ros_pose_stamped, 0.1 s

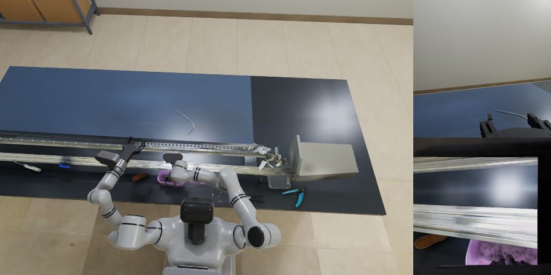R 310 187 31, 15 28 -95, 10 -96 -26, 9. L 427 337 269, 93 -23 -27, -24 -97 2, 66. Camera -95 -34 1325, 47 2 -88, 5 -100 0
right_pose: {position: {x: 0.3096, y: 0.1870, z: 0.0307}, orientation: {x: -0.986, y: -0.042, z: -0.080, w: 0.137}}
right_gripper: {position: 0.0090}
left_pose: {position: {x: 0.4270, y: 0.3375, z: 0.2688}, orientation: {x: 0.792, y: -0.091, z: 0.598, w: 0.079}}
left_gripper: {position: 0.0656}

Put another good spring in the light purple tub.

right_pose: {position: {x: 0.3087, y: 0.1747, z: 0.0757}, orientation: {x: -0.986, y: -0.041, z: -0.084, w: 0.138}}
right_gripper: {position: 0.0180}
